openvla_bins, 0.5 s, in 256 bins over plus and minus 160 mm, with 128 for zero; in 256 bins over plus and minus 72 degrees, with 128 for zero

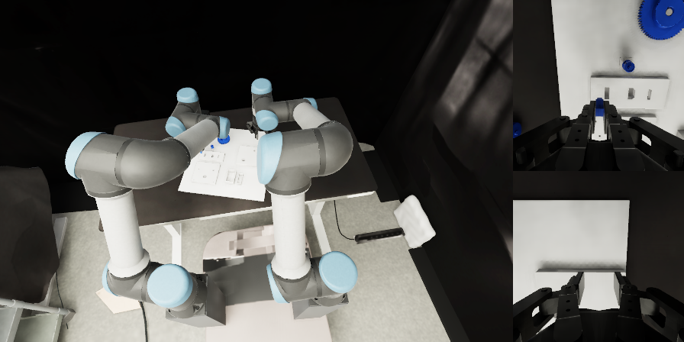R 25 -159 1265, 2 54 84, 99 11 -10, 35. L -257 -109 1262, 1 61 80, 99 11 -9, 9. Camera 1076, -2 -53 -85

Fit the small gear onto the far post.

229 152 113 128 128 128 84 127 131 133 128 128 128 0
